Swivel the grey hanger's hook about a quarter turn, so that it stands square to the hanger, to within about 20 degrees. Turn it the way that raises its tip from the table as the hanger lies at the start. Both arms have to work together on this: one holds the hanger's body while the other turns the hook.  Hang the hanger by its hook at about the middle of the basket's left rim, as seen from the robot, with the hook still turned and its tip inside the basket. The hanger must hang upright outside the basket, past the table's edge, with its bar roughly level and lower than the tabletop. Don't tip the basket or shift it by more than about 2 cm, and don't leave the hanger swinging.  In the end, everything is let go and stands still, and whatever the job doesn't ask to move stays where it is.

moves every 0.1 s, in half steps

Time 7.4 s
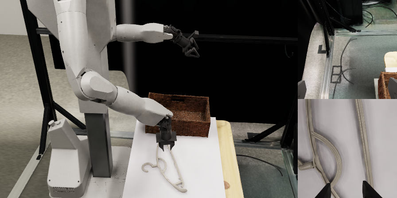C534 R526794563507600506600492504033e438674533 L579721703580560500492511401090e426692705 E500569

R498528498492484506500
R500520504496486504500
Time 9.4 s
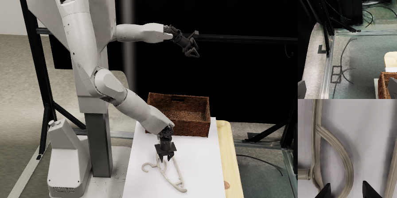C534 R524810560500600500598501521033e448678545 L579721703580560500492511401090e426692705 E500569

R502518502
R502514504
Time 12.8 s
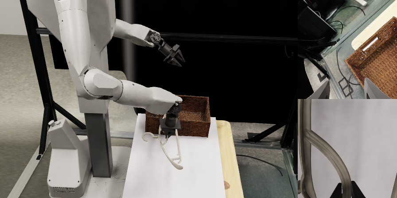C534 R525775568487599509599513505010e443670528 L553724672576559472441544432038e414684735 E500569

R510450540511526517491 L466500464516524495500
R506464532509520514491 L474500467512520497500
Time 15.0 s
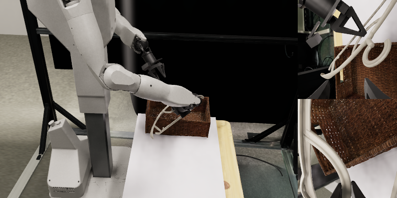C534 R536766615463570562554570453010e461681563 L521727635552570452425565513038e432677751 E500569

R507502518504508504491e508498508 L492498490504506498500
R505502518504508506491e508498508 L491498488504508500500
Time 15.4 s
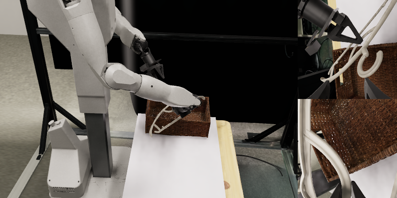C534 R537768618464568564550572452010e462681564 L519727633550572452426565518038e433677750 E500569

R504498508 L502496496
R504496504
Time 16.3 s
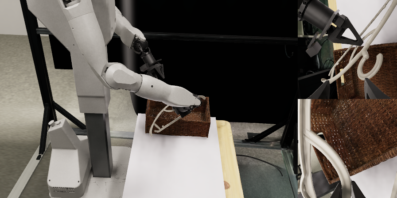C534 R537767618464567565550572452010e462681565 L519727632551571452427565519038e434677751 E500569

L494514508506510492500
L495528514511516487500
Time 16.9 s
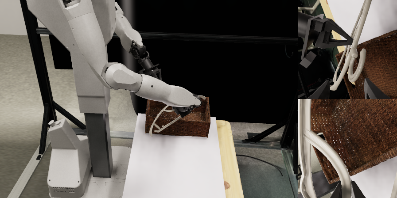C534 R537767618464567565550573452010e462681565 L516737634551570450444571543038e437674755 E500569

L514536505515520483500
L514522503509512490500
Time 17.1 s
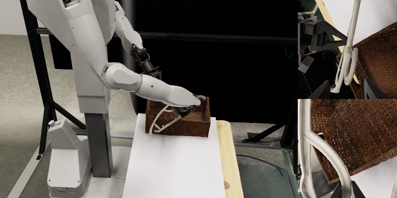C534 R537767618464567565550573452010e462681565 L517740635551570451451571550038e439674755 E500569

L514516499507510490500
L512516495507510490500
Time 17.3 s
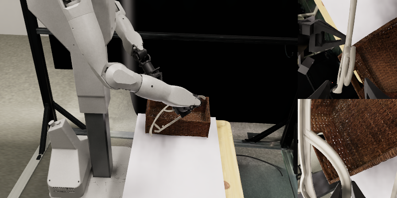C534 R537767618464567565550573452010e462681565 L518742635552570451455571554038e441674755 E500569

L512518493508510492500
L512514493506510494500
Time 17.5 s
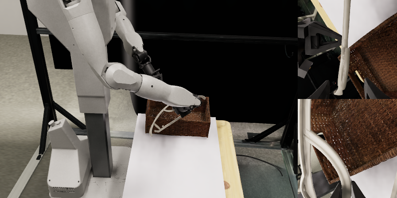C534 R537767618464567565550573452010e462681565 L519744635552570451459571558038e442674754 E500569

L510506494504508494500
L510506494504506494500
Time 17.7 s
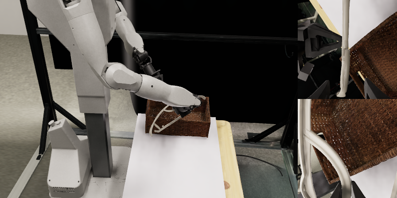C534 R537767618464567565550573452010e462681565 L520745635552570451462570560038e443674754 E500569

L510510494504506494500
L510510492504508494500
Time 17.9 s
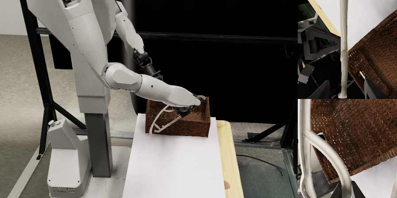C534 R537767618464567565550573452010e462681565 L520746634552570451465570562038e444674753 E500569

L508504494502504496463
L506500496500500498463
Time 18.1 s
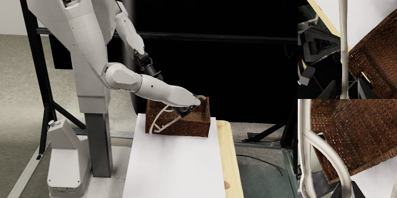C534 R537767618464567565550572452010e462681565 L521746634552569450467570563015e445674753 E500569

L502498498500500500477
L500500500500500500495
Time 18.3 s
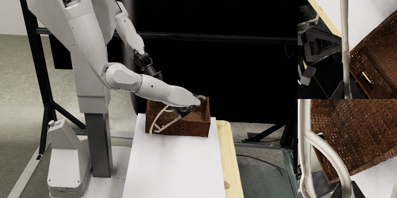C534 R537767618464567565550572452010e462681565 L521746633552569450467570563006e445674753 E500569

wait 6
L502500500489484511496
L502500500477470521496
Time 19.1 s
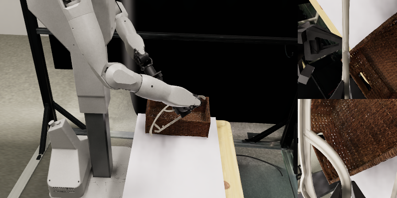C534 R537767618464567565550572452010e462681565 L521746633552569450460571557006e443675752 E500569

L494502496460448538496
L492504496452438544496
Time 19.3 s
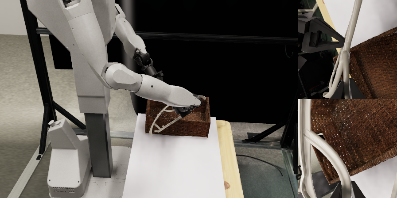C534 R538767618465567565550572452010e462681565 L521746633551569449441571537005e438677749 E500569

L490504497466454532496
L490504497466454532496
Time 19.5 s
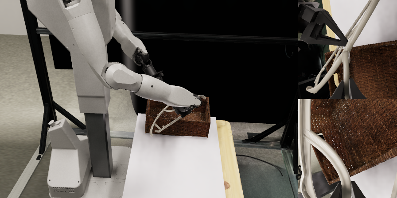C534 R538767618465567565550572452010e462681565 L521746633552569450430568522005e433679747 E500569

L496500496475466525496
L492504498468456532496
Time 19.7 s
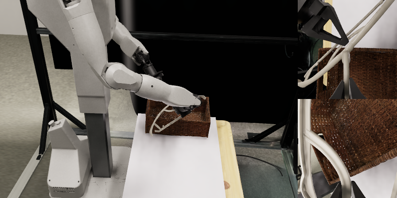C534 R538767618465567565550572452010e462681565 L521746633552569449420560501005e426682743 E500569

L496502496477466521496
L492504496464452536496
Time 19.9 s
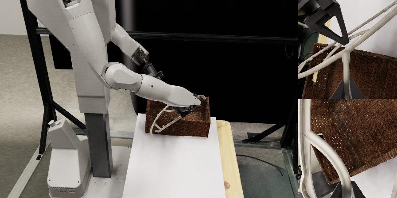C534 R538767618465567565550572452010e462681565 L521746633552569449416552484005e421683739 E500569

L498500496456442540496
L492502494464454534496
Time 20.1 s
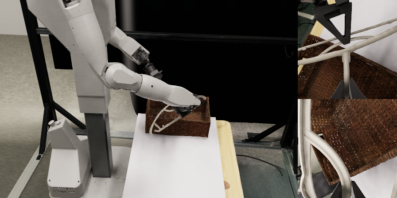C534 R538767619465567565549572452010e462681565 L522746634551569449414538466006e416685734 E500569

L488504491477466521496
L496500496475466523496
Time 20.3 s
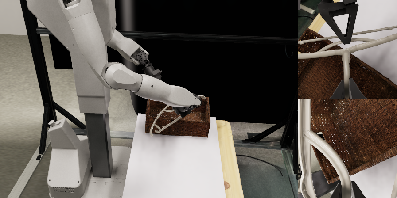C534 R537767618464567565550572452010e462681565 L521746633552569449417525450006e410686727 E500569

L496502498483478517496
L494504494494492506496
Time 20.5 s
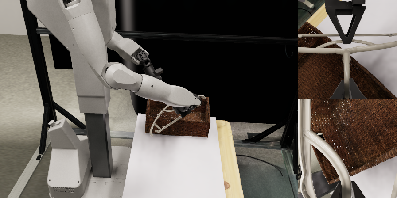C534 R538767618465567565550572452010e462681565 L522746633552569449420518442005e406687723 E500569

hold
hold
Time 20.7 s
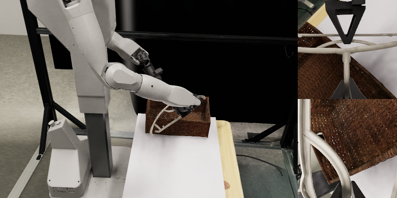C534 R537767618465567565550572452010e462681565 L521746633552569449420518442005e406687723 E500569

hold
R500500500500502500525 L500500502
R502498500500500500525
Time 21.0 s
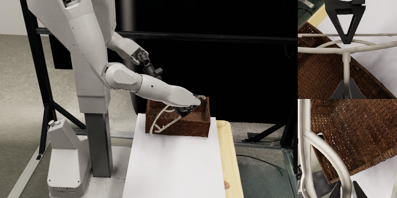C534 R538767618465567565550572452021e462681565 L521746633552569450420518442005e406687723 E500569

R507488490500500500521 L502498504
R511480479 L502496502
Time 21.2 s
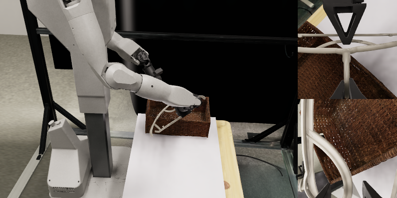C534 R538766618464567565549573452033e462681564 L521746633552569450420518442005e407687723 E500569

R516468457 L502488506500506502496
R519460437 L504480510500512504496
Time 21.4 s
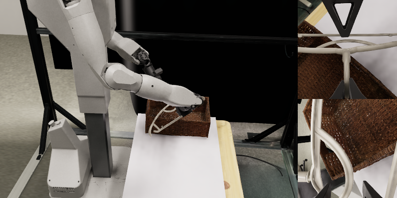C534 R538764616464566566549573453034e462680563 L521746634551569449419517443005e407687724 E500569

R519462435 L511476513500512502496
R509472429 L519466523502518502496
